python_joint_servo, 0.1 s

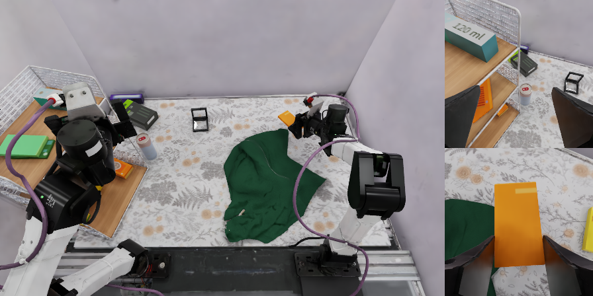R joints -5 105 62 15 -34 -14, 491 -264 127, 78 48 -39, 51 -86 -3, 53. L joints -29 54 85 -39 -49 -6, 256 305 459, 93 35 -9, 35 -94 -1, 90. Camera -121 7 903, 55 2 -84, 0 -100 -3
right.servo_j([-0.093, 1.833, 1.074, 0.265, -0.587, -0.249])
right.gripper.move(0.053)
left.servo_j([-0.506, 0.942, 1.481, -0.678, -0.849, -0.102])
left.gripper.move(0.090)

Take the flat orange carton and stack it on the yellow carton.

right.servo_j([-0.117, 1.977, 1.092, 0.444, -0.410, -0.166])
right.gripper.move(0.013)
left.servo_j([-0.509, 1.018, 1.588, -0.739, -1.064, -0.148])
left.gripper.move(0.091)
